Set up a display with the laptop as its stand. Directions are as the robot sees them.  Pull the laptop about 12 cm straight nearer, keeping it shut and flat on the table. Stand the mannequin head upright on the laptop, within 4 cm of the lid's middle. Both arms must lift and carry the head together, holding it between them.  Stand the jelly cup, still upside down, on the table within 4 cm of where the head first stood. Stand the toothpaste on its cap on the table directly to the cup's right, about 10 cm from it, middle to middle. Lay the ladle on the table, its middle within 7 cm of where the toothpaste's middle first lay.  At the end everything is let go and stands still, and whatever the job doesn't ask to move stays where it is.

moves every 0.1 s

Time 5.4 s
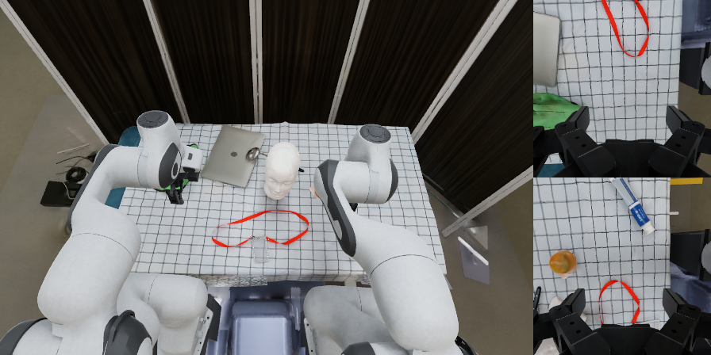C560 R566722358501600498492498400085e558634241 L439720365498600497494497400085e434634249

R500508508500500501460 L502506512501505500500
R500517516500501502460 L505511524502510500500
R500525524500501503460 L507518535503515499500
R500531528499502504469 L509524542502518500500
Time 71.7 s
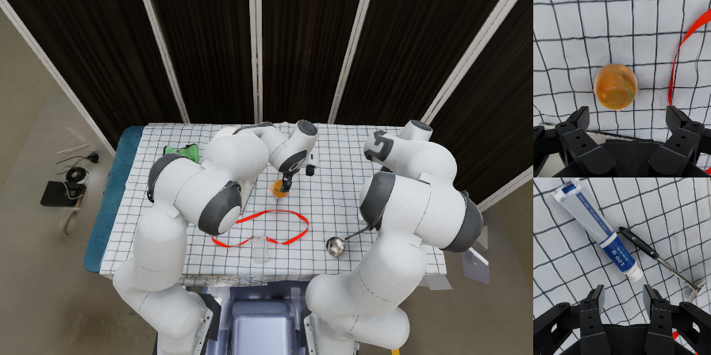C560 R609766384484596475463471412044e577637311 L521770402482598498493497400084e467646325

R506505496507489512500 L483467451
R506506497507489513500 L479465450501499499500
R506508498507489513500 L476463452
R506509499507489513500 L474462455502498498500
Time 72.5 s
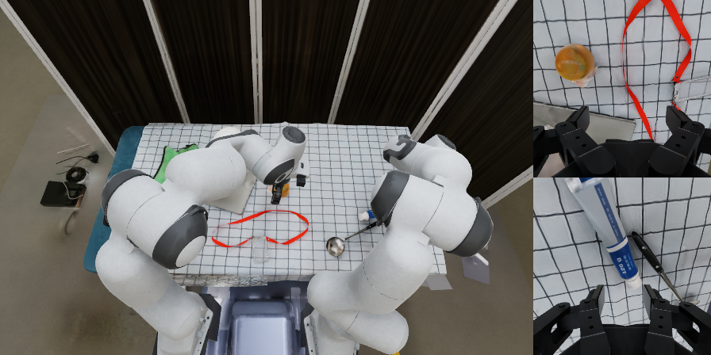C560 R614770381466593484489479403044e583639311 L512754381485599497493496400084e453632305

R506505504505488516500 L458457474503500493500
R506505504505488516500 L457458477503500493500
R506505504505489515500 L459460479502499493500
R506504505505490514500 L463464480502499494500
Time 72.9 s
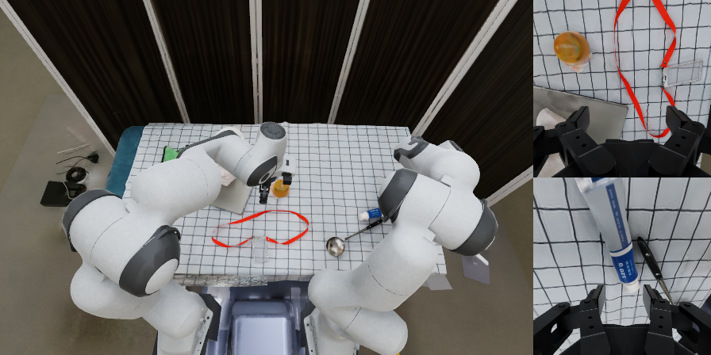C560 R617772380457589486502485401044e588642313 L502744377492600498493497400084e443628293

R504503505504491513500 L468470482502500494500
R503502505503492512500 L473475484502500495500
R502500505502493510500 L478481486501500496500
R502500505503493510500 L481484488501500497500
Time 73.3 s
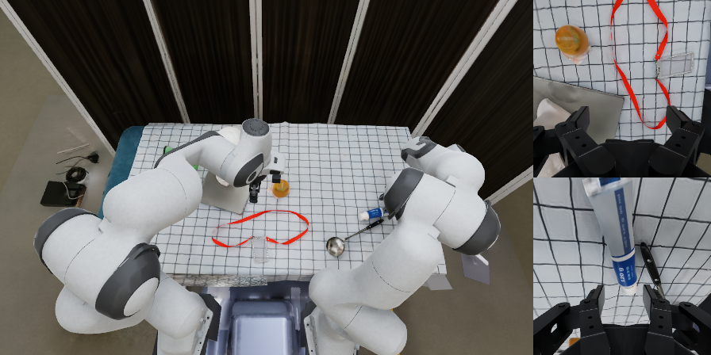C560 R619774380450585486511490401044e592645315 L495736374497600499493499400084e436627284

R502500505503493511500 L484486489
R502500505503494511500 L486488490501499498500
R503500504503494511500 L486488491501499497500
R503500504503494510500 L486489491
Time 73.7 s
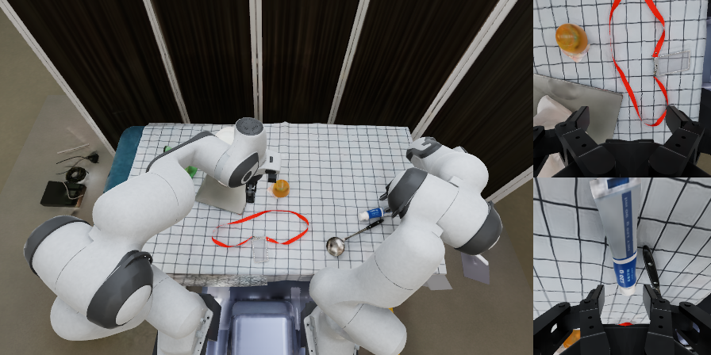C560 R620775380445582486517495402044e595647316 L493734373498600499493499400084e433627280

R502499504502495508500 L488490492
R502499505502495509500 L490492492
R502499505502494510500 L492494493
R501498505502496509500 L493495493
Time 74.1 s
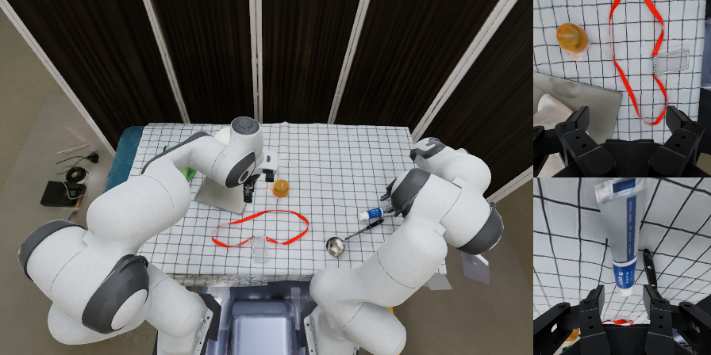C560 R620776379442580485522498402044e597649317 L491733373499600500493499400084e432627279

R501498505501497507500 L493496494
R500497505500498505500 L493496494
R498495504500499504500 L494496495
R498495504500499504500 L496497496
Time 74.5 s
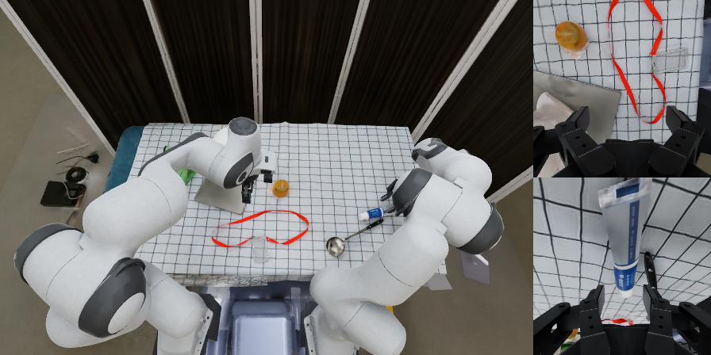C560 R621776380440579485523499403044e599651318 L490732372500600500493500400084e431627277

R498495504500499504500 L498498497
R499496503500499503500
R501498502
hold
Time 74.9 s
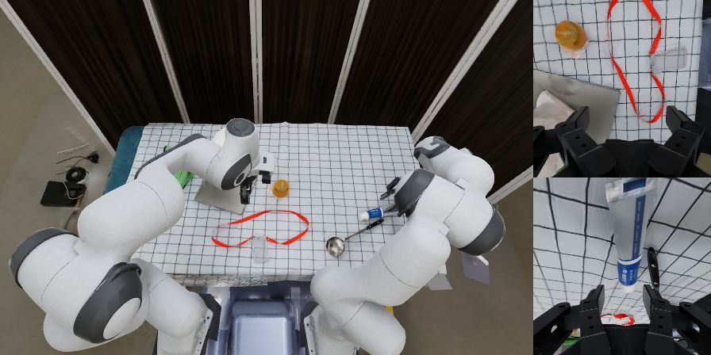C560 R621775381438577485524500403044e600651318 L489731371500600500494500400084e430627276

L502501501
L502501501
L502501501
L502501501
L502501501
L502501501
L502501502
L501501502
L501501502
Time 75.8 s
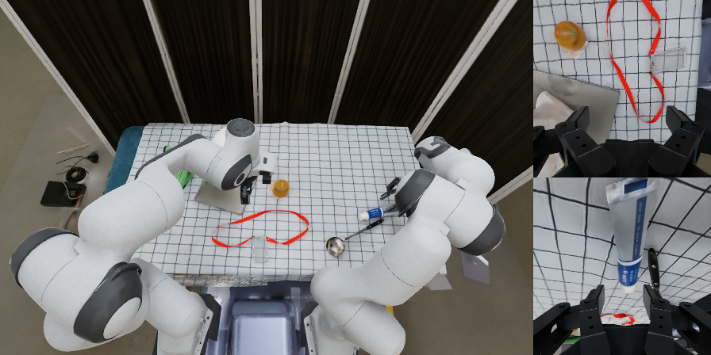C560 R621775381437577485524500403044e601652318 L489732371500600500493500400084e430627276

L501500502
L501500502
L501499502
L501499502
L501499502
hold
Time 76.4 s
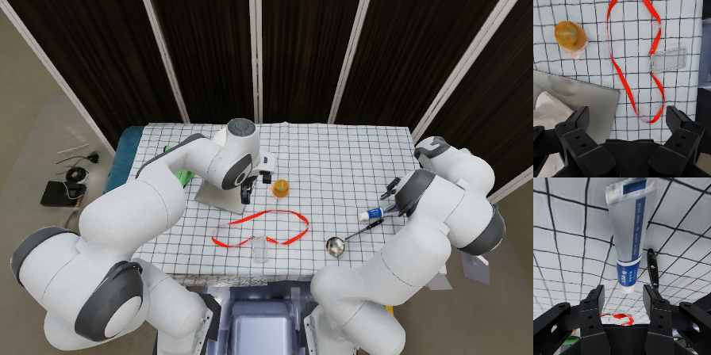C560 R621776381438577484525500403044e601652318 L490732371500600500493500400084e430627276

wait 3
R493510498
R487521496500499500500
R487521496
R484527496
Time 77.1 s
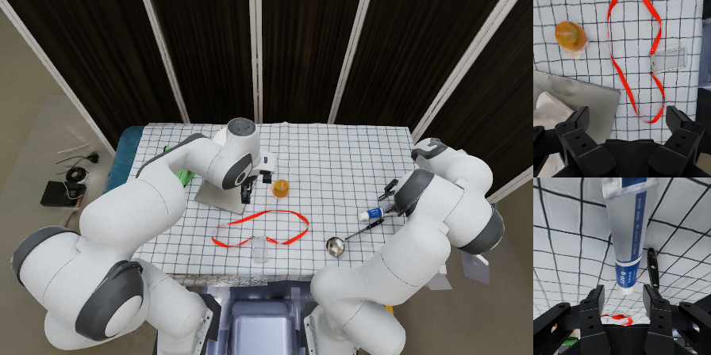C560 R619777380438576483525500403044e600652318 L490732371500600500493500400084e430627276

R484529497
R486528498501499500500
R486526498
R488523499
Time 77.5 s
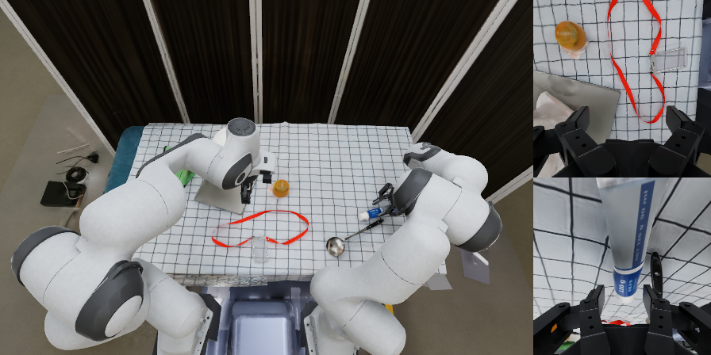C560 R615783378438576482527499404044e600653320 L490732371500600500493500400084e430627276

R490521499
R492517500
R492515500
R492515501
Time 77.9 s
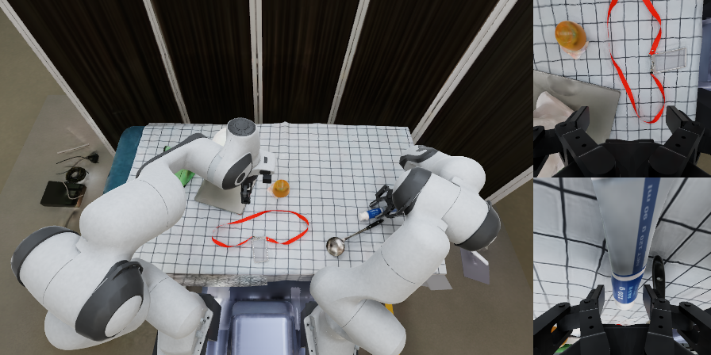C560 R613786378438576481527498404044e601654321 L490732371500600500493500400084e430627276

R491515501
R491516501
R492514502
R494512502
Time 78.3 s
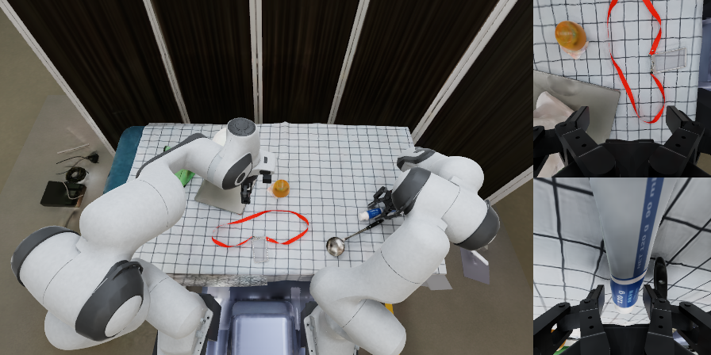C560 R611788377438576481528498404044e600654321 L490732371500600500493500400084e430627276

R495510503
R496509503
R496508503
R497506503
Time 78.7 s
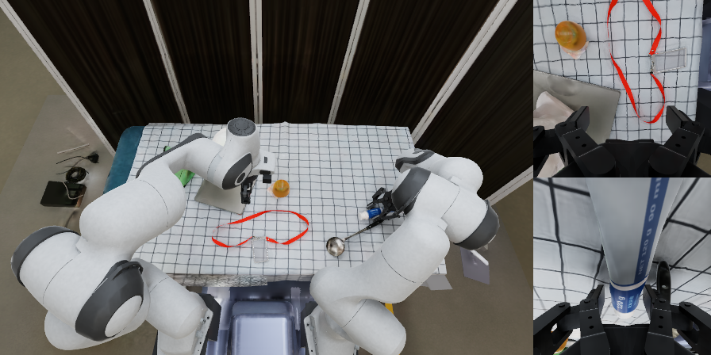C560 R611790377438576482527500404044e601655321 L490732371500600500493500400084e430627276

R498503502
R499501502
hold
hold
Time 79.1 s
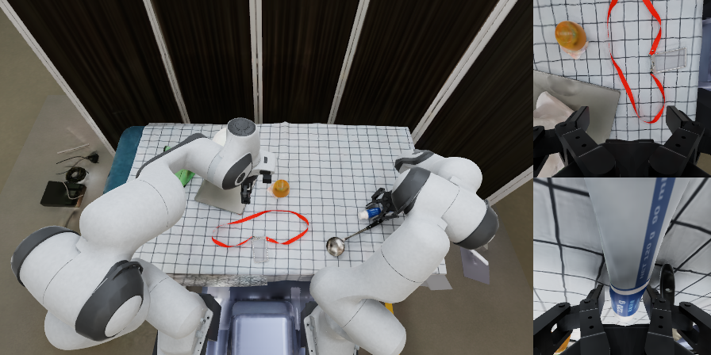C560 R610791378438576483526500404044e601655322 L490732371500600500493500400084e430627276

hold
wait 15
R501499500500500500460
R500499500500500500460
R500499499500500500461
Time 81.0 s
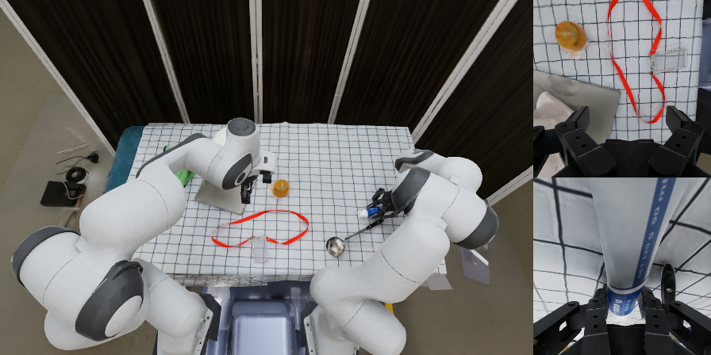C560 R610791378438577483526500404030e601655322 L490732371500600500493500400084e430627276

R500499499500500500470
R500499499500500500470
R500499499500500500470
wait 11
R499500498
R499500498
R499500498
hold
hold
hold
hold
hold
R501487500
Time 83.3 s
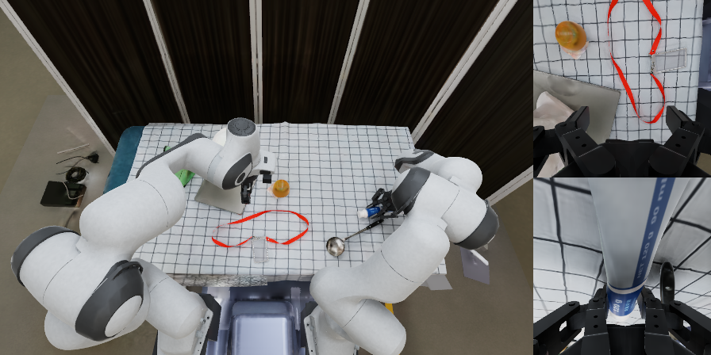C560 R610790378438577483526500404030e600654321 L490732371500600500493500400084e430627276

R501474500
R500459500500500499490
R498448500499501499490
R491449503499505492490
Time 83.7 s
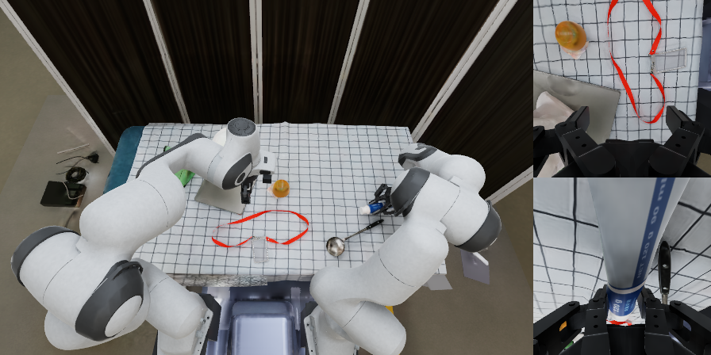C560 R610782379438577484527502404030e598651319 L490732371500600500493500400084e430627276

R484453506498509486490
R475466509498511481490
R469478512498513477490
R466487513499513475490
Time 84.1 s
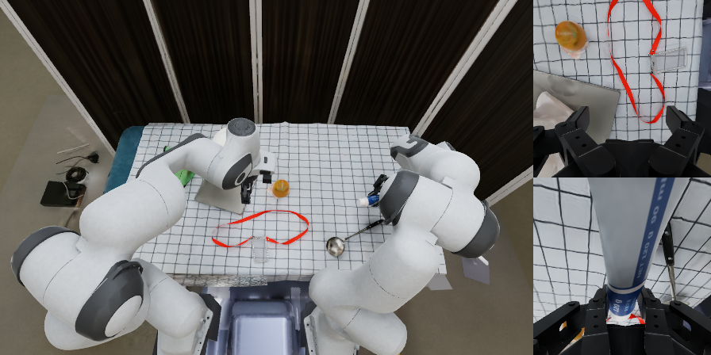C560 R605770382450586489518498402030e586640311 L490732371500600500493500400084e430627276

R468492512499514474490
R471494510498514473490
R474493510498515473490
R476493511497516475490
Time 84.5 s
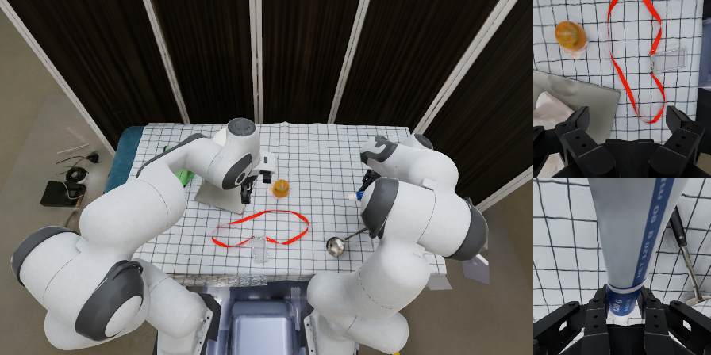C560 R596768386471595492504493400030e575634306 L490732371500600500493500400084e430627276

R477492513497517476490
R479493514496518477490
R480494515495519478490
R480495515494521480490
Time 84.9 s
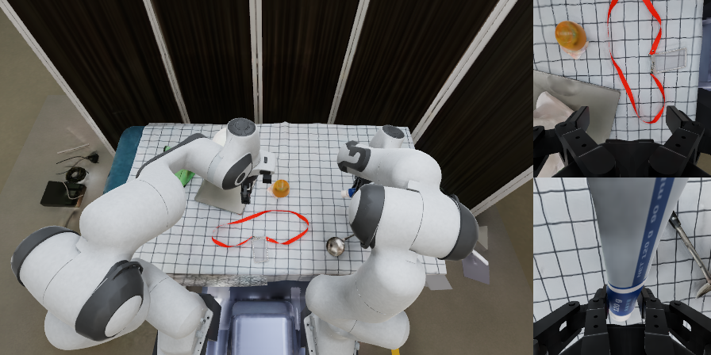C560 R589766388491599489486488402030e569633304 L490732371500600500493500400084e430627276

R481496516493521482490
R482497517492522483490
R484497518490523484490
R485498521489523486490
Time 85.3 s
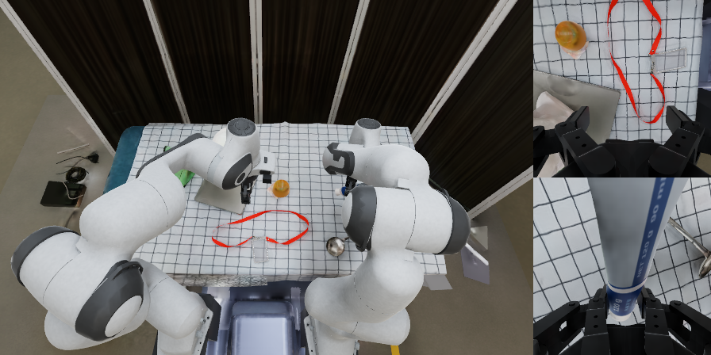C560 R582764390503598482464484408030e567633305 L490732371500600500493500400084e430627276

R486501523489524486490
R487503524488524487490
R488505523488524487490
R488506523487524488490
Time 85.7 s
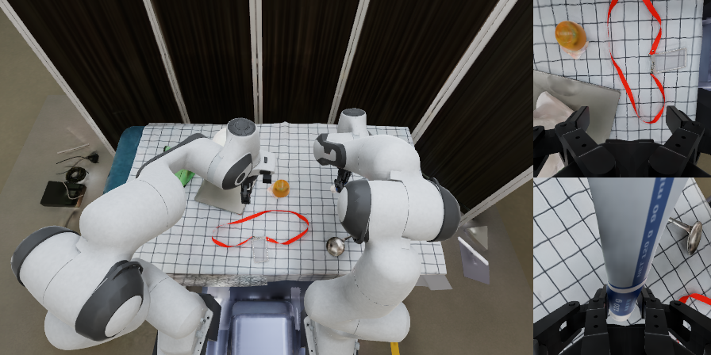C560 R577763392507595470442479421030e566635311 L490732371500600500493500400084e430627276

R489507523487524488490
R490507523487524488490
R490507523487524489490
R490507522487525490490
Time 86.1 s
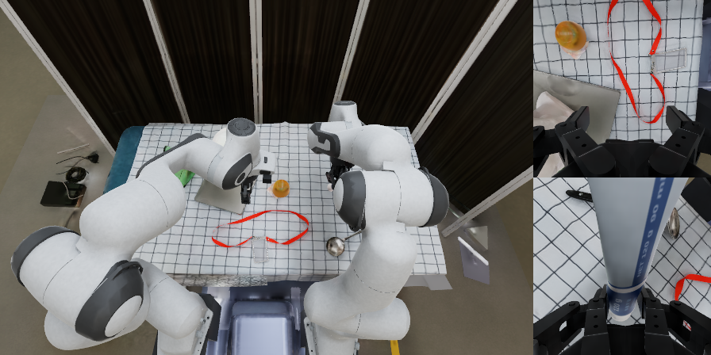C560 R573763394507590457425477438030e566640320 L490732371500600500493500400084e430627276

R488507522487526490490
R487508522487526491490
R486508522487526491490
R485508521487526492490
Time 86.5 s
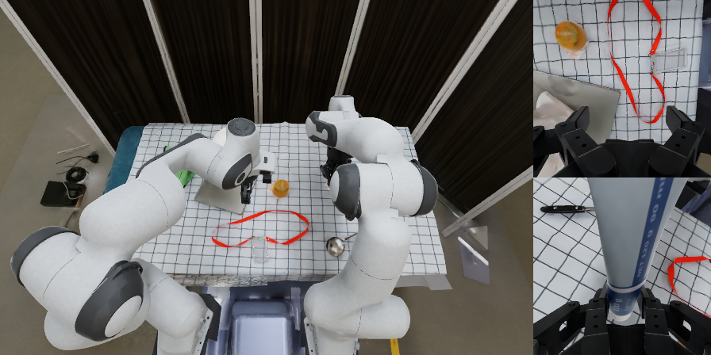C560 R570763396502584446411477461030e566646328 L490732371500600500493500400084e430627276

R485508521487526491490
R485508521487526491490
R485508520486525491490
R485508520486525491490
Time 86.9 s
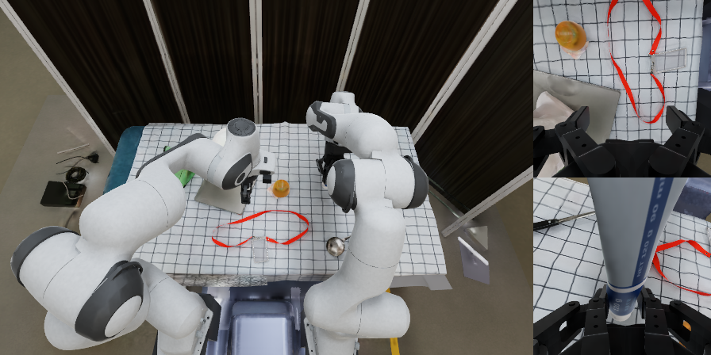C560 R566763398494578438404479483030e566652334 L490732371500600500493500400084e430627276

R485508520486525491490
R485509520486525491490
R484509520486525491490
R480512519486525491490
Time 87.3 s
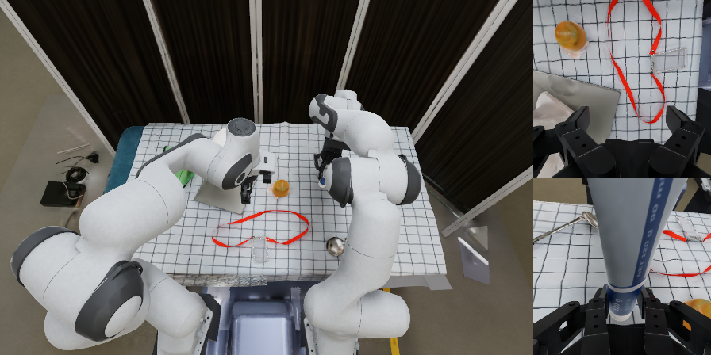C560 R561763401480570431402485513030e567661341 L490732371500600500493500400084e430627276

R475515519486525491490
R468523516489519492490
R466529513492512494490
R466531510494506495490
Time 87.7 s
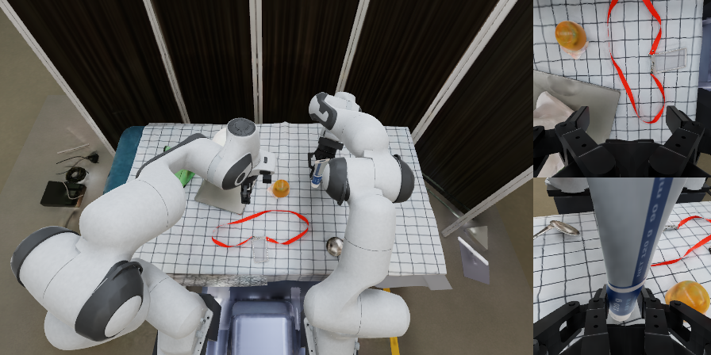C560 R554766403471565430405490530030e567667345 L490732371500600500493500400084e430627276

R474526509496504495490
R481526510498503496490
R488526511499503496490
R492526511500503497490
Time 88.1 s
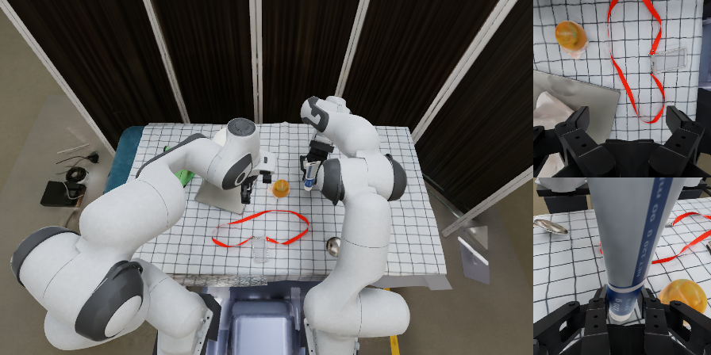C560 R547772403472563428405493531030e564670347 L490732371500600500493500400084e430627276

R494525511500503497490e491521511
R495524510500502497490e490521510
R496523510500502497490
R496522510
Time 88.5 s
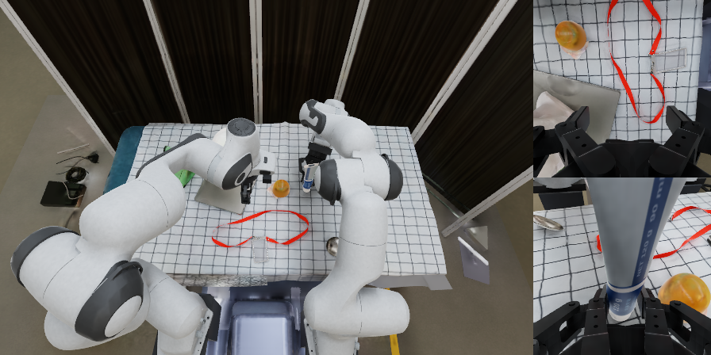C560 R546775403471563428406493533030e563672348 L490732371500600500493500400084e430627276

R497520510
R498520510
R499521510
R499519510
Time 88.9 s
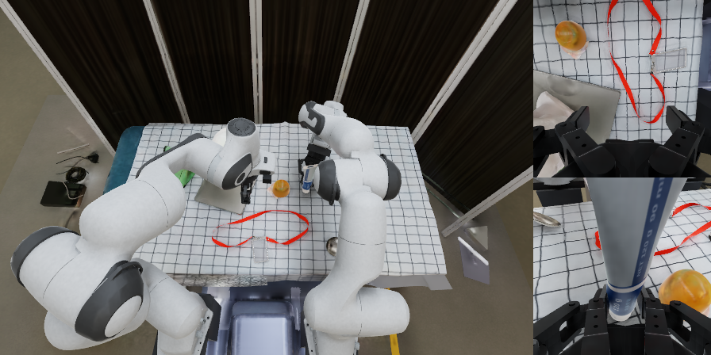C560 R546778403471563428406494533030e562673349 L490732371500600500493500400084e430627276

R499517509
R499515509
R499513509e492516507
R499512509
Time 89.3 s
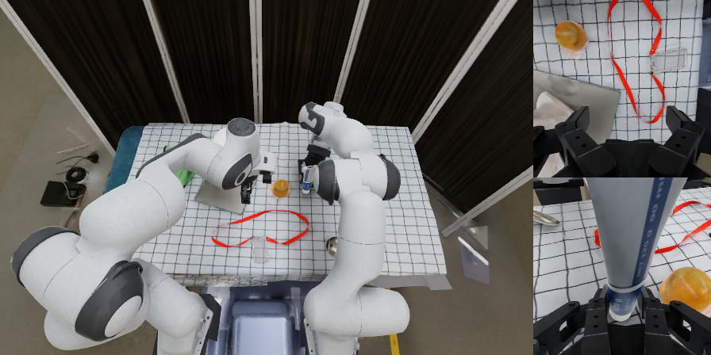C560 R546779403470563428406494533030e562674349 L490732371500600500493500400084e430627276

R499512509
R498511507
R499509505
R500505503
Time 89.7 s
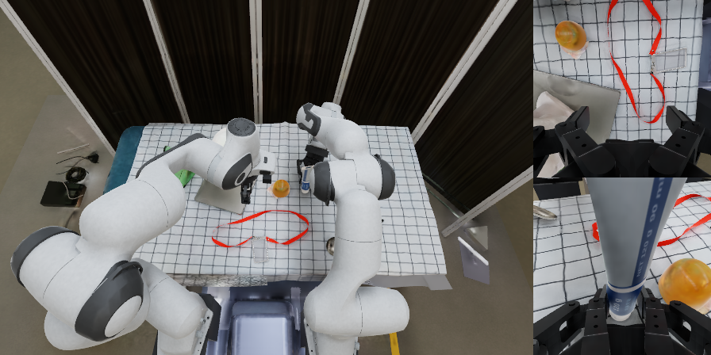C560 R545782405472564429406495533030e560677350 L490732371500600500493500400084e430627276

R501501502
R501499501
hold
hold
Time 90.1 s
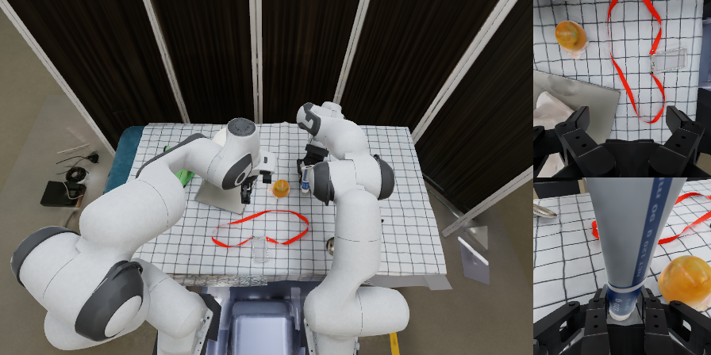C560 R545782406471564429406495534030e560678351 L490732371500600500493500400084e430627276

hold
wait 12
R501500499499500500540
R501500499499500500540
R501501499499500500540
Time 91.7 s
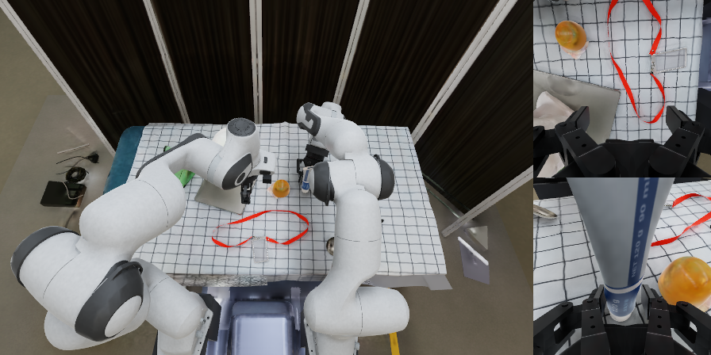C560 R545782405471564429406495533044e560678351 L490732371500600500493500400084e430627276

R501501500500500500534
R503495506500500500525
R505489513500500500516
R509481521500500500506
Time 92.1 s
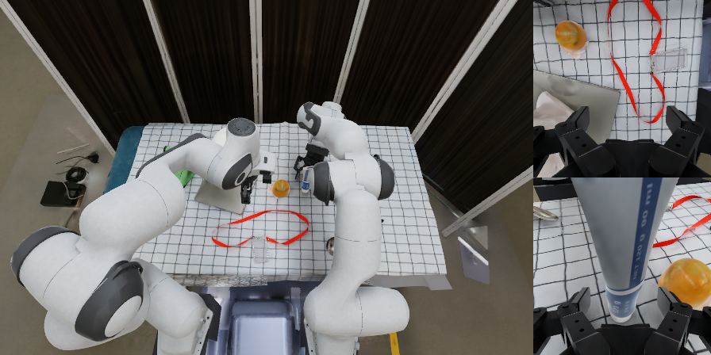C560 R546780406471563428406495533074e560678351 L490732371500600500493500400084e430627276

R511476529
R516473531
R520472531
R533471518
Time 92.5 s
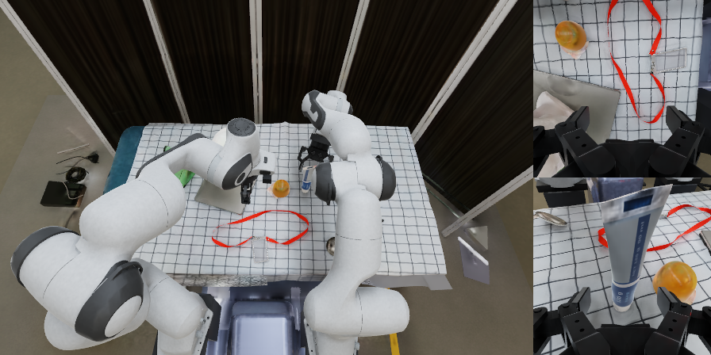C560 R549772411471563428406494533074e562680352 L490732371500600500493500400084e430627276

R545469506
R546473498
R542475494e509485494
R527481495e503488495
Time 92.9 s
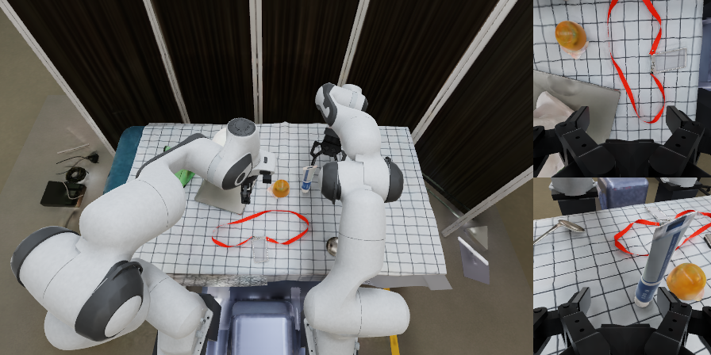C560 R562764412470563429406494535074e567679351 L490732371500600500493500400084e430627276

R514487496
R503493498
R498496498
R498497498
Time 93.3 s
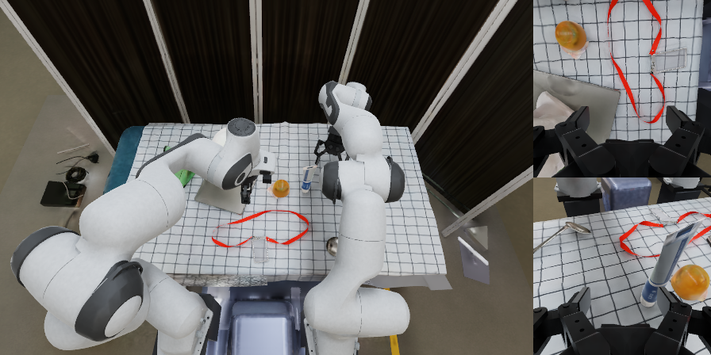C560 R564762412470563429406494534074e567678351 L490732371500600500493500400084e430627276

R500497498
R501497498
R502497498
R502497498
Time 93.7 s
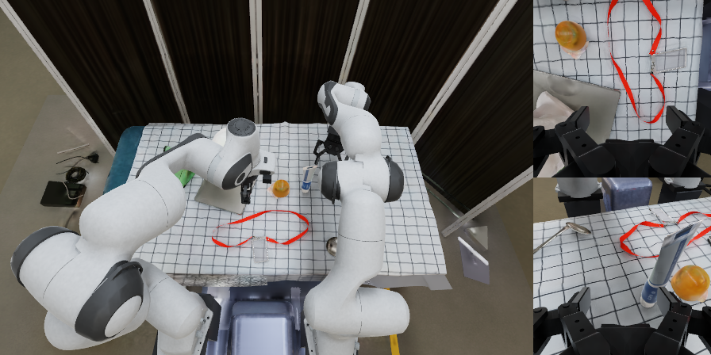C560 R564762411471564429406495534074e566678351 L490732371500600500493500400084e430627276

R502498498
hold
hold
hold
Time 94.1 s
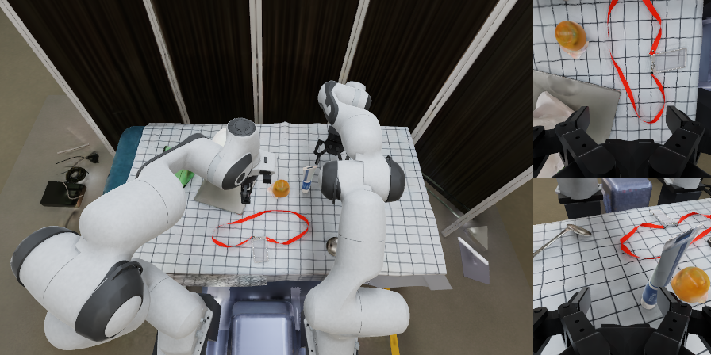C560 R564761411471563428406495534074e566677350 L490732371500600500493500400084e430627276

R500502501
R500502501
R500502501
R500502502
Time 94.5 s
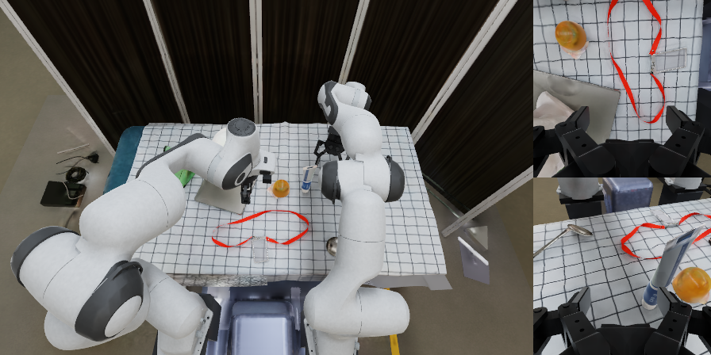C560 R564761411471563428406495533074e566677350 L490732371500600500493500400084e430627276

R500502502
R500502502
R500501502
R500501502
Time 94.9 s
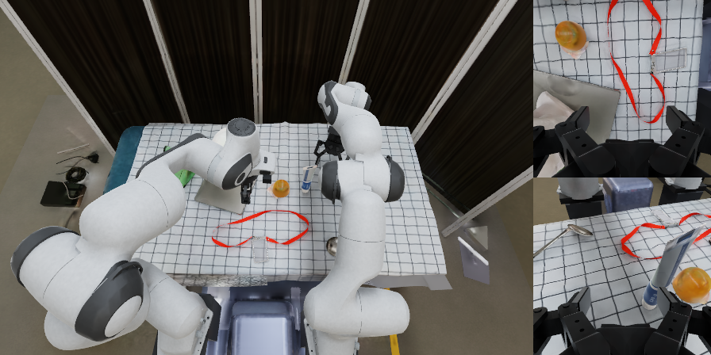C560 R564761411471563428406495533074e566677350 L490732371500600500493500400084e430627276

R500501502
R500501502
R500501502
R499501501
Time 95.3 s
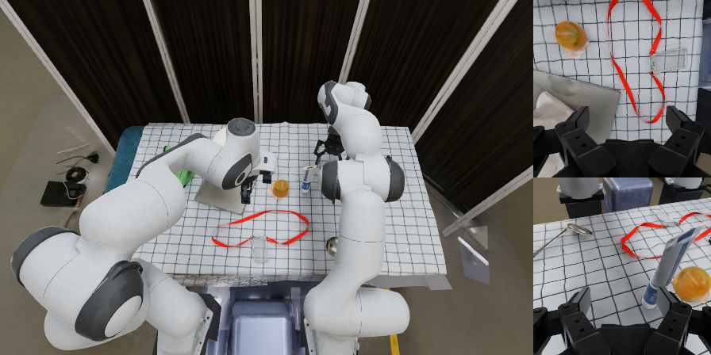C560 R564761411471564428406495533074e566677350 L490732371500600500493500400084e430627276

done
